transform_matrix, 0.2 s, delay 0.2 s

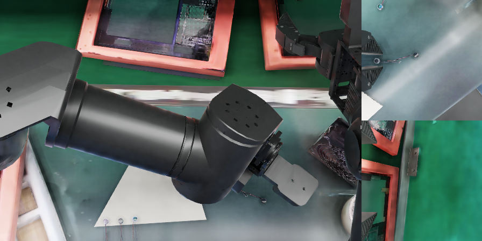R 592 -231 158, 82 12 -56, 14 -99 0, 108. L 320 -93 21, 1 0 -100, -79 62 0, 20. Camera 159 -3 869, 31 0 -95, 1 -100 0
right matrix: 0.552 0.143 0.821 0.592 0.083 -0.990 0.116 -0.231 0.829 0.004 -0.559 0.158; gripper: 0.108
left matrix: -0.619 -0.785 0.005 0.320 -0.785 0.619 0.001 -0.093 -0.004 -0.004 -1.000 0.021; gripper: 0.020

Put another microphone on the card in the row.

left matrix: -0.623 -0.782 0.001 0.318 -0.782 0.623 0.000 -0.093 -0.001 -0.001 -1.000 0.016; gripper: 0.003
